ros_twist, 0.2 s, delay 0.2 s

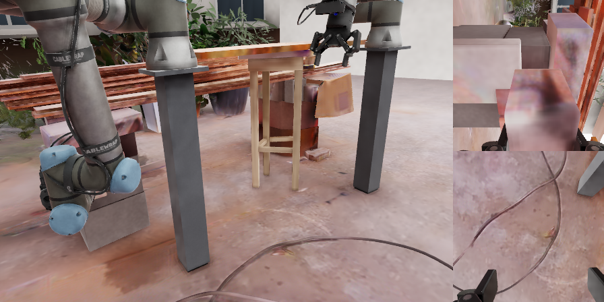R -207 62 686, -8 33 -94, 97 26 1, 87. L 97 779 418, 97 -24 -1, 1 0 100, 57. Camera -904 840 789, 82 -46 -35, -51 -86 -5

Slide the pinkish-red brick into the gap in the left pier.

right_twist: {linear: {x: 0.000, y: 0.000, z: 0.000}, angular: {x: 0.00, y: 0.00, z: 0.00}}
right_gripper: {position: 0.088}
left_twist: {linear: {x: -0.005, y: -0.003, z: 0.000}, angular: {x: 0.00, y: 0.00, z: 0.00}}
left_gripper: {position: 0.016}
